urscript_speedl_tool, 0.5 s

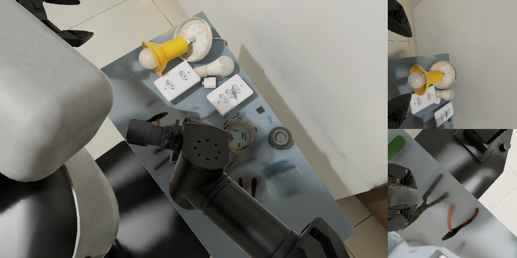R -45 887 219, -19 97 15, 16 -12 98, 21. L -250 727 506, 73 59 33, 42 0 -91, 92. Camera 971, 0 95 30, 100 0 0

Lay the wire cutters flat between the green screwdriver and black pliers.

speedl(in_tool([-0.192, -0.091, -0.054, 0.02, -0.03, 1.28]), a=5) # right
rq_move(196) # right
speedl(in_tool([0.000, 0.000, 0.000, 0.00, 0.00, 0.00]), a=5) # left
rq_move(0) # left
